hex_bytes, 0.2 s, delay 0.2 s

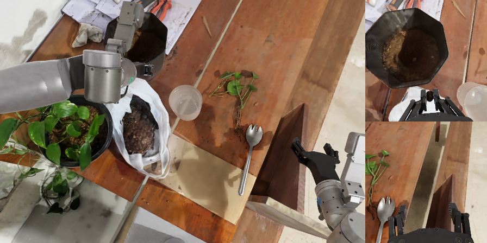R 331 642 139, 13 60 79, 98 3 -19, 72. L -105 589 333, 11 83 55, 98 -1 -18, 13. Camera 769, 0 95 30, 100 0 0

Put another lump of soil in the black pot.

8008008008008008000009027998ED7FB7E0882EA7
